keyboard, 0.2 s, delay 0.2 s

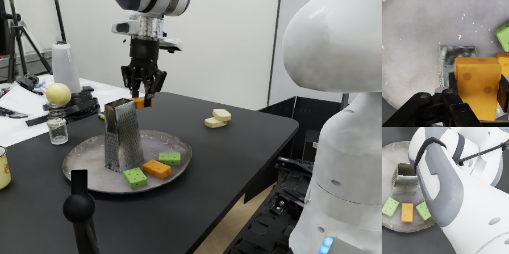R -133 263 781, -9 98 -15, 85 -1 -53, 41. Camera 427, 0 40 92, 100 -1 0

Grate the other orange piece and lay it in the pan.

> a1 f10 w1 x40
